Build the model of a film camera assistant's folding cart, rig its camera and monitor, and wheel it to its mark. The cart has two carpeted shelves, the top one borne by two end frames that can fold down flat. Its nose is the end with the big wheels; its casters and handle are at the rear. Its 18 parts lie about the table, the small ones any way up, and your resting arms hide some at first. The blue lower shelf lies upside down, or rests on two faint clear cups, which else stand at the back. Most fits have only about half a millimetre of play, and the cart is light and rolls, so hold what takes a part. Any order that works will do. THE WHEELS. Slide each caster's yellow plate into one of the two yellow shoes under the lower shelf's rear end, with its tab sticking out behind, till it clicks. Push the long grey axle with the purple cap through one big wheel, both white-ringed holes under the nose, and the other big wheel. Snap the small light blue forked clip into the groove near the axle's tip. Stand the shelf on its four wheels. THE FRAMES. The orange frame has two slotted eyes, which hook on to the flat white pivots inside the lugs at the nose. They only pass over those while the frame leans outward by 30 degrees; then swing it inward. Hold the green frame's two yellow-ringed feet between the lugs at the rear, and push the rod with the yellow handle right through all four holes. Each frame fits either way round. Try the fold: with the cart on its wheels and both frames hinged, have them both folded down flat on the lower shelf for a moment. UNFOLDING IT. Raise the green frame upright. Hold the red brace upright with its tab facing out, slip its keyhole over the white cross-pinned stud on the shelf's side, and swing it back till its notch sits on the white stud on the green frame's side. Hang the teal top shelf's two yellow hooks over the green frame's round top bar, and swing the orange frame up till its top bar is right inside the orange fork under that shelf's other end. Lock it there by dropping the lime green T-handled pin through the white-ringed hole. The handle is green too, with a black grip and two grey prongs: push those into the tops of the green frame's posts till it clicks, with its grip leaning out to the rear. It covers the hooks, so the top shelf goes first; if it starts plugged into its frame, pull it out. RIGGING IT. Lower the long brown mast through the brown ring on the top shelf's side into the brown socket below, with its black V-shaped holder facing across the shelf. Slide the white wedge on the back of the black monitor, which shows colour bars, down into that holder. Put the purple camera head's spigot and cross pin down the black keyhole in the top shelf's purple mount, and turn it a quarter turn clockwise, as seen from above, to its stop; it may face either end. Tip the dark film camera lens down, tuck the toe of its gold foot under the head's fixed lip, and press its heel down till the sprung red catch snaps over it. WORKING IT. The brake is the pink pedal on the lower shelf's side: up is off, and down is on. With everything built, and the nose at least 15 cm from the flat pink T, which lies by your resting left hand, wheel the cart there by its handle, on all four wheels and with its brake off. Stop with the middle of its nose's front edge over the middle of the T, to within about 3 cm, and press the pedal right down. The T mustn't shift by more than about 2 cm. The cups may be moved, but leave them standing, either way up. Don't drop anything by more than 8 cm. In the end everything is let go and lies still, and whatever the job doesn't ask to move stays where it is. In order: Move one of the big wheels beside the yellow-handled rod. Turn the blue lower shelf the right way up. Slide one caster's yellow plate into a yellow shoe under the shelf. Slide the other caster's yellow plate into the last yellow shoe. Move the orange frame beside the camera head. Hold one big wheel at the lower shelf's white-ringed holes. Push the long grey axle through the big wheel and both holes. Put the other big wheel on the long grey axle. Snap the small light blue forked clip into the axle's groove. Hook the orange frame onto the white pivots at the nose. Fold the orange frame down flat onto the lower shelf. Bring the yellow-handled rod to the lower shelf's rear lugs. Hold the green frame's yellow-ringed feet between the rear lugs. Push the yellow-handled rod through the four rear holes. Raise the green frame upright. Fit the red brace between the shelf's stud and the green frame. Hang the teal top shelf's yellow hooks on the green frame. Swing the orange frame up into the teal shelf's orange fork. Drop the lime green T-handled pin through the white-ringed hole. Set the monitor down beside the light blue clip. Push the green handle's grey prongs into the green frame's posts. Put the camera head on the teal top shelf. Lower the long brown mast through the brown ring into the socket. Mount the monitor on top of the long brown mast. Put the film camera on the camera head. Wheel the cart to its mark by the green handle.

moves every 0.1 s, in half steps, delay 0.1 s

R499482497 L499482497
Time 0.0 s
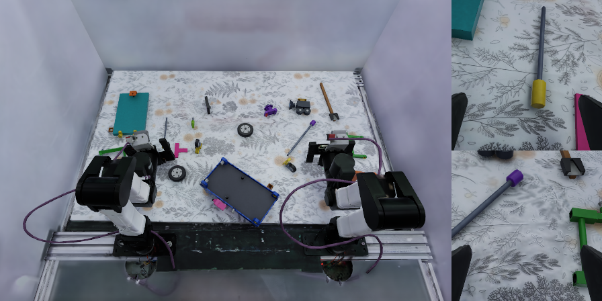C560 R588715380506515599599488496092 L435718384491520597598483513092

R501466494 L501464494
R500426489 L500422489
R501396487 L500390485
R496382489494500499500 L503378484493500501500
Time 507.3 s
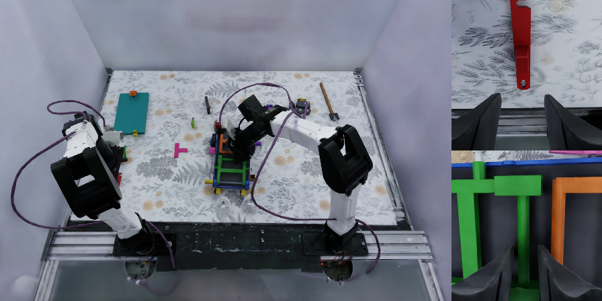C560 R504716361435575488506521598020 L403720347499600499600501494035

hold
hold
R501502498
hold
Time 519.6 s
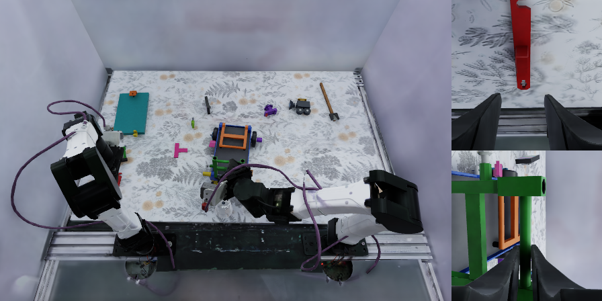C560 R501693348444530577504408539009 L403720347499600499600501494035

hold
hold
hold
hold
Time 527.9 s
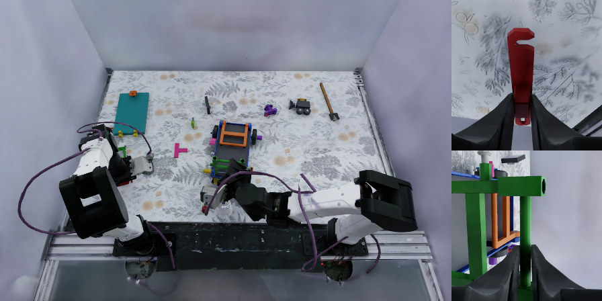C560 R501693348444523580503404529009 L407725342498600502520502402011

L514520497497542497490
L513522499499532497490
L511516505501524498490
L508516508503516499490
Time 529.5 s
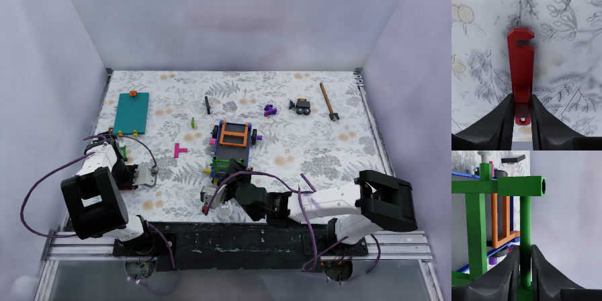C560 R501693348444523580503404529009 L408731341498600501500501400011

hold
hold
hold
hold
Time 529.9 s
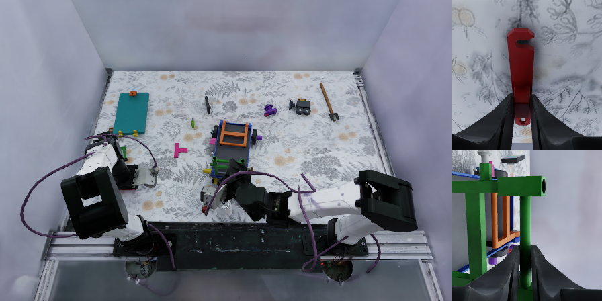C560 R501693348444523580503404529009 L409731341499600501500501400011

hold
L500500500500500500516
L500500500500500500516
L500500500500500500515
hold
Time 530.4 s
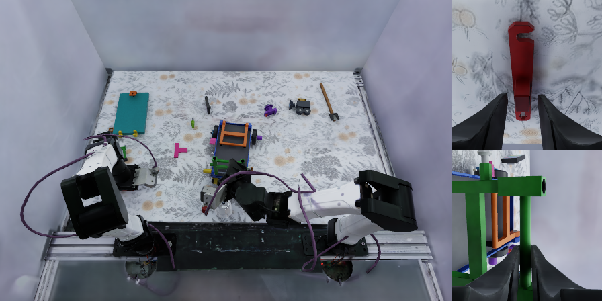C560 R501693348444523580503404529009 L409731341499600501500501400026

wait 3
L500490500
L500482500
L500468500
L500454500
L498442506
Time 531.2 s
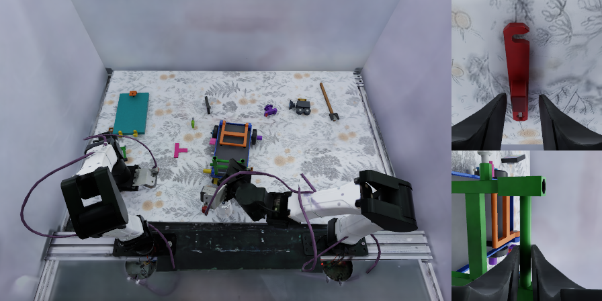C560 R501693348444523580503404529009 L409730341500600499500499400026

L498438506
L499454502
L499470497
L499480497
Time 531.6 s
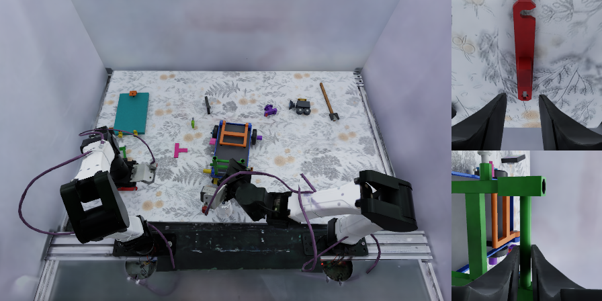C560 R501693348444523580503404529009 L409724341500600500500500400026

L498482499
L498482504
L498482506
L498484506
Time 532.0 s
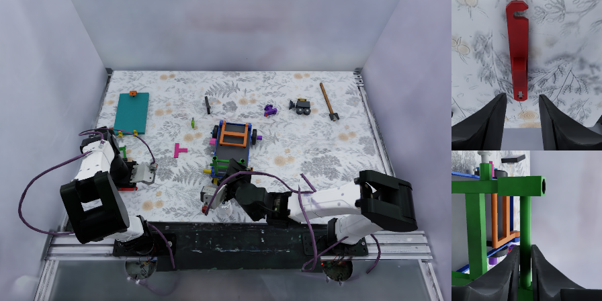C560 R501693348444523580503404529009 L409723341500600499500499400026

L498488504
L499494502
hold
hold
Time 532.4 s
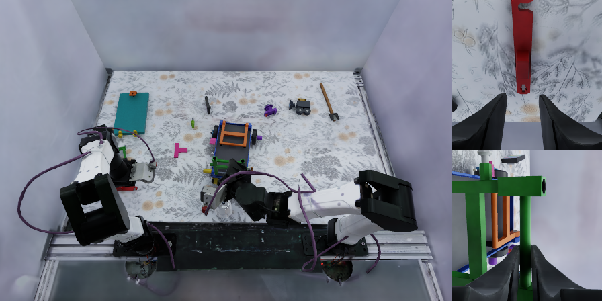C560 R501693348444523580503404529009 L409722341499600501500501400026

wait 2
L500502500499492502509
L500502500500486504509
L500502500499472508507
L497500501500458511500
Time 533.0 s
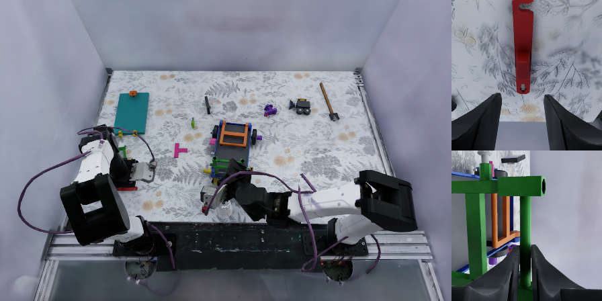C560 R501693348444523580503404529009 L410722342499600501503501400035

L494500499500448515500
L489500500499440517500
L489502500500436520500
L488502502502434520500
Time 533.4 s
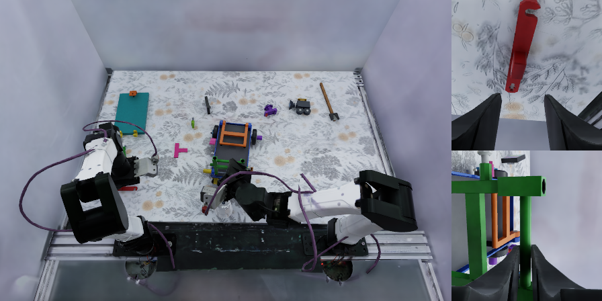C560 R501693348444523580503404529009 L411722341495600498524500403035

L488502502504434521500
L488500503506434522500
L487498505508434523500
L489498504508434523500
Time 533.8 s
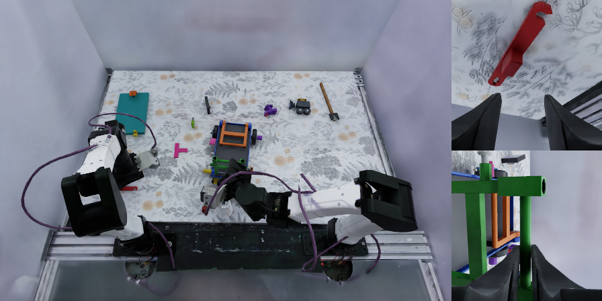C560 R501693348444523580503404529009 L411722342489599496550502413035

L489500504509434524500
L489500504511434524500
L489500506513434525500
L489498506513434525500
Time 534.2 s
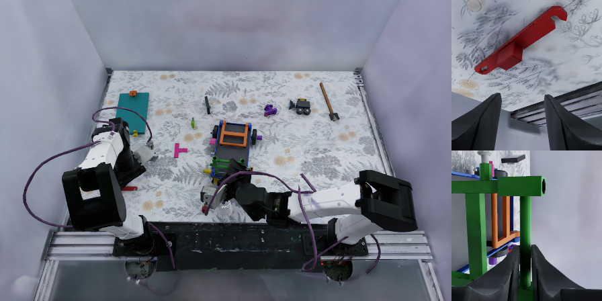C560 R501693348444523580503404529009 L411722342482598494571509430035

L490498509515436526500
L490500509518436525500
L490500509519438526500
L488500508519438526500
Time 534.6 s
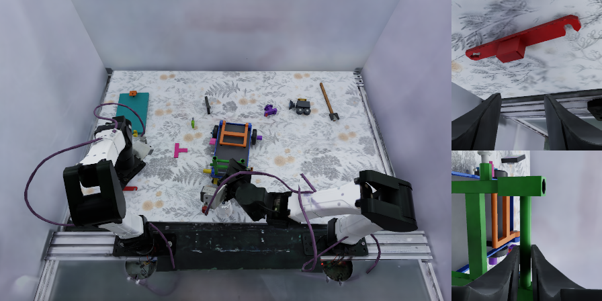C560 R501693348444523580503404529009 L410722342476597493586518453035

L487500510521438527500
L489500510521438527500
L489498510523438527500
L488498512525438528500
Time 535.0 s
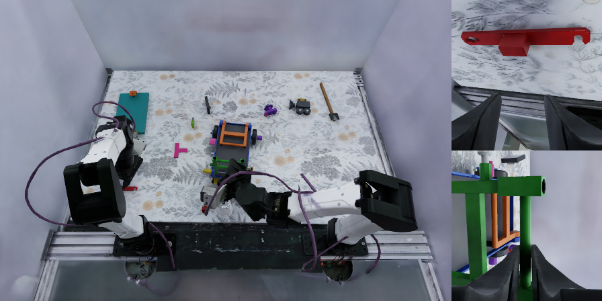C560 R501693348444523580503404529009 L410721342470595492593528478035

L488498512527440529500
L488498512527440529500
L488500512529440530500
L486500512529440528500
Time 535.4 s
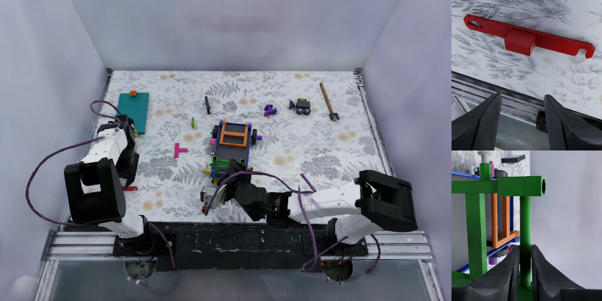C560 R501693348444523580503404529009 L410721343463593492593537505035

L486500512531440529500
L487498510531442529500
L487498510533442530500
L485498509535444530500
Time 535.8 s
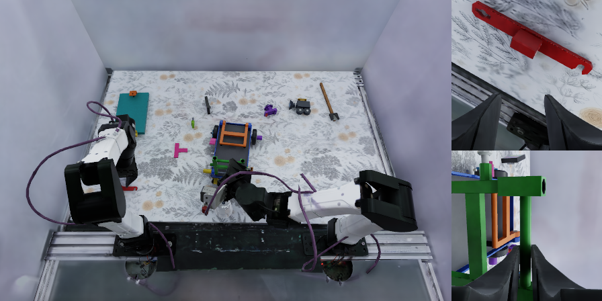C560 R501693348444523580503404529009 L409721344458590492585543532035

L486498507537444531500
L485498504537444529500
L487500501537444529500
L485500500537444529500
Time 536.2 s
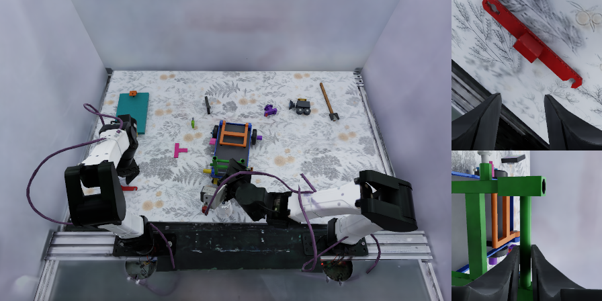C560 R501693348444523580503404529009 L409720344452588493570543557035

L485500500539446530500
L484500502539446530500
L482498501542446529500
L481498503542448529500
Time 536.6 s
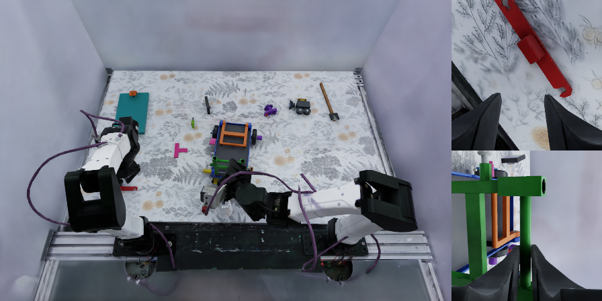C560 R501693348444523580503404529009 L408719344447584495552538577035

L482500501544448530500
L481498503544448530500
L481498503544450530500
L481498505546450529500
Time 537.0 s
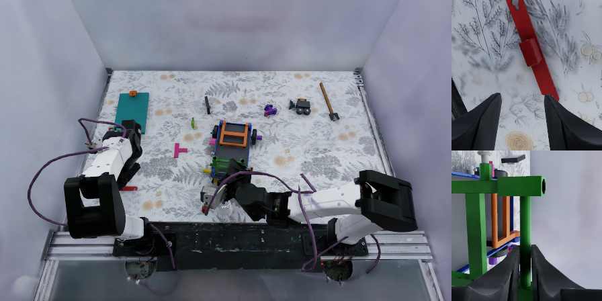C560 R501693348444523580503404529009 L408719344441581496531526591035

L480498502545452528500
L480498502545452528500
L480496502539458526500
L480496500533466525500
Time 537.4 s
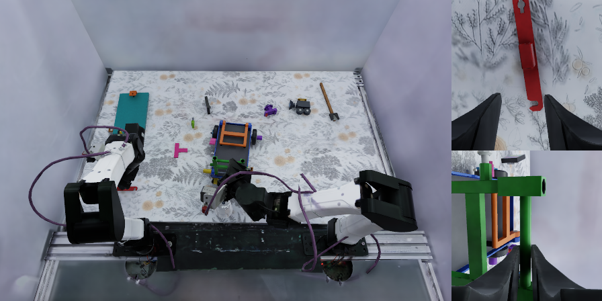C560 R501693348444523580503404529009 L408718344437578498510511599035

L479496498524476521500
L477496497514484519500
L478498495508490517500
L478498495504492517500
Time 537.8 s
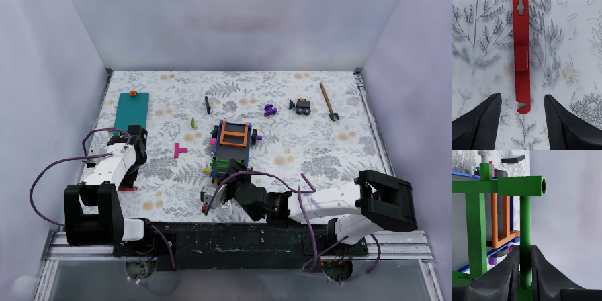C560 R501693348444523580503404529009 L408718344435576499502503600035

L479498493504494517500
L483498495503496514500
L486498498502498512500
L492496503503500508500
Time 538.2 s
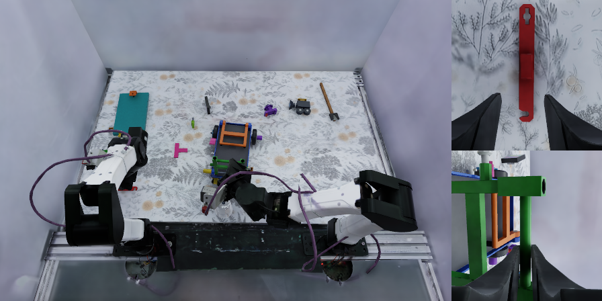C560 R501693348444523580503404529009 L406718343431572498499502600035

L496496505
hold
hold
hold
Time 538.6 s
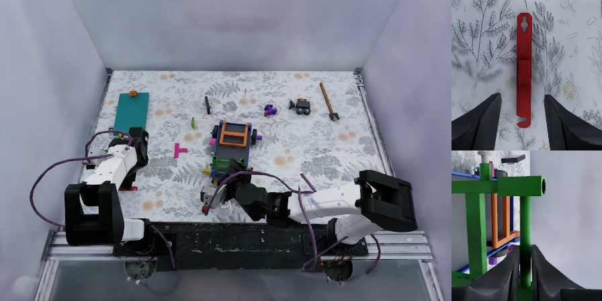C560 R501693348444523580503404529009 L405717344429570499499501600035

hold
L494516499
L485530500
L485528500
L481526503
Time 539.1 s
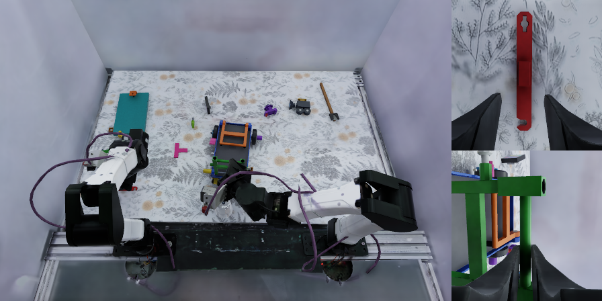C560 R501693348444523580503404529009 L404720343429570499499501600035

L482524507
L481528505
L483528504
L487522505
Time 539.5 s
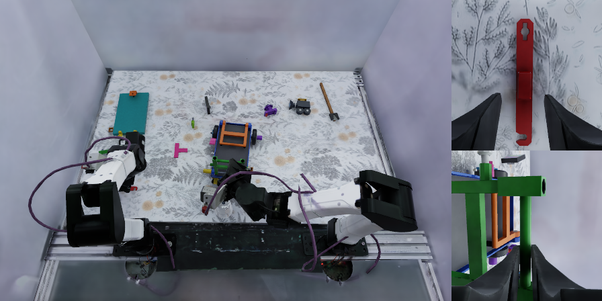C560 R501693348444523580503404529009 L402723343429570500499499600035

L489520504
L489520504
L488522502
L487524501
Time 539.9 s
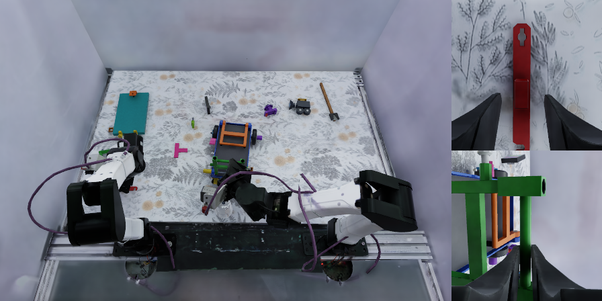C560 R501693348444523580503404529009 L401725344429570500500499600035

L491518500
L493514501
L497510501
L498510499496500494500
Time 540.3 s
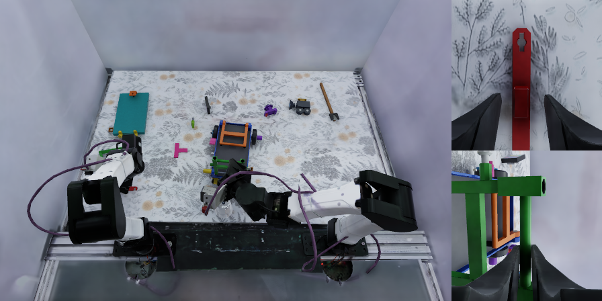C560 R501693348444523580503404529009 L400726344428570501500499600035

L499510497496500494500
L499510497496500494500
L501508498496500494500
L504506500
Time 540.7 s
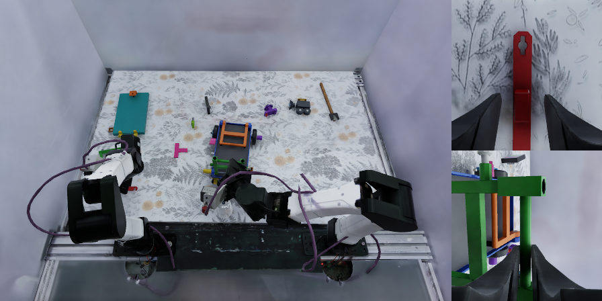C560 R501693348444523580503404529009 L399727344429570499499500600035

L504504502
L503500503
hold
hold
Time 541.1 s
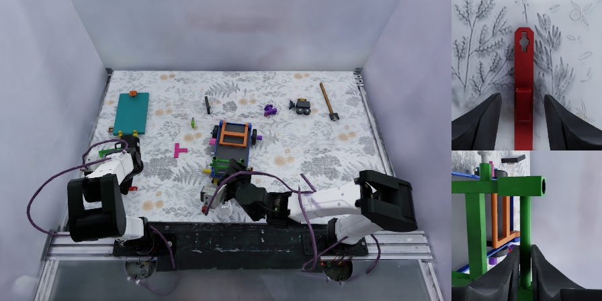C560 R501693348444523580503404529009 L400728343430572499500501600035

L499496502
L499496502
L499496502
L499496502
L499496502
L499496502
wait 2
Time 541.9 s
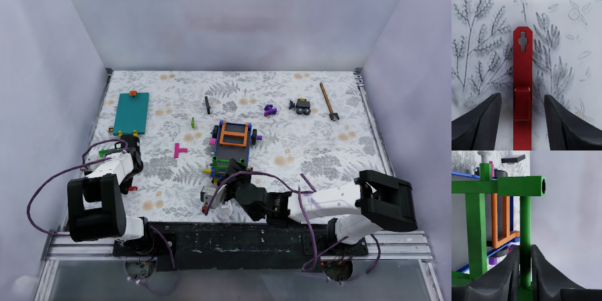C560 R501693348444523580503404529009 L400728344430572499500501600035

hold
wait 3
L499500502502500501464
L499500502502500501464
L499500502502500501476
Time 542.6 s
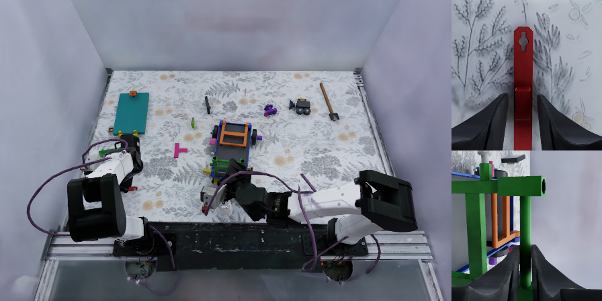C560 R501693348444523580503404529009 L400728344430572499500501600011

L500500500502500501489
L500500500502500501489
L500500500502500501489
hold
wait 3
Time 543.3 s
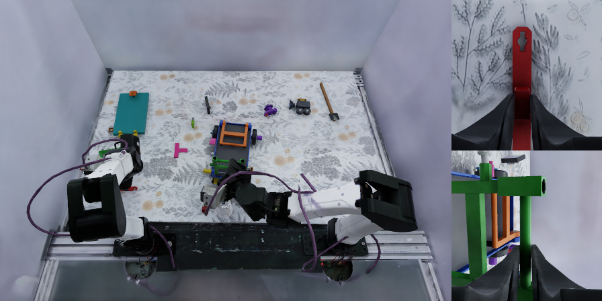C560 R501693348444523580503404529009 L400727344430572500500501600011

hold
hold
L500504496
L500504496
